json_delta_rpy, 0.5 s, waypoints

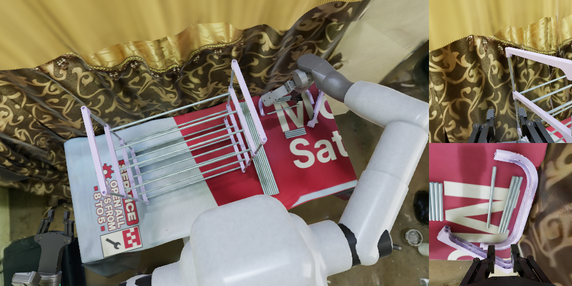R 488 -360 163, 14 -8 -99, 97 21 12, 21. L 222 427 463, 94 -33 6, -33 -94 -8, 30. Camera 121 44 1231, 23 -6 -97, -25 -97 0

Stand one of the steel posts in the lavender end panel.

{"right": {"position": {"x": -1.9, "y": -23.1, "z": -122.3}, "rotation": {"roll": -4.4, "pitch": 2.9, "yaw": -10.2}, "grip": 0.27}, "left": {"position": {"x": -0.1, "y": 0.0, "z": -0.1}, "rotation": {"roll": 0.0, "pitch": 0.1, "yaw": 0.0}}}
